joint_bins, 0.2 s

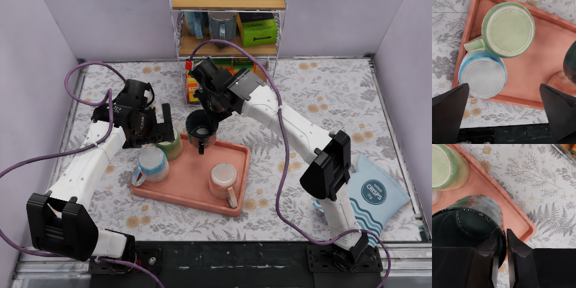R joints 47 122 128 -63 8 13, 350 51 203, 46 29 -84, 54 -84 0, 7. L joints -15 79 71 -53 -1 -21, 297 218 173, 46 -9 -88, 9 -98 15, 90. Camera -185 26 975, 50 2 -86, 0 -100 -3

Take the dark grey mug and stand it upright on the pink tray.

128 127 126 129 128 128 0 128 128 127 128 128 128 255
